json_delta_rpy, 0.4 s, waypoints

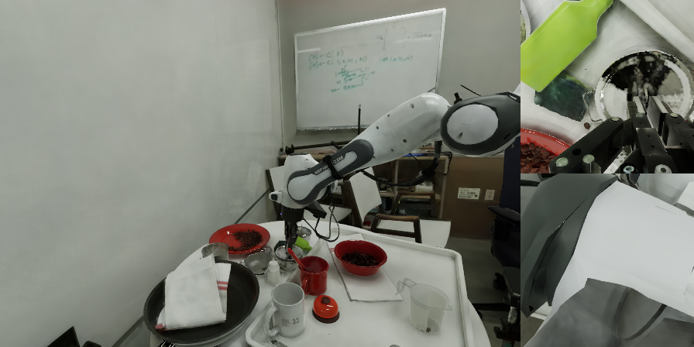R 781 -129 57, 11 8 -99, -60 80 0, 9. Camera 397 580 546, 55 -80 -25, -83 -55 -6

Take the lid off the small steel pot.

{"arm": {"position": {"x": -2.2, "y": -1.0, "z": 17.2}, "rotation": {"roll": 0.2, "pitch": 0.1, "yaw": 0.1}, "grip": 0.00}}
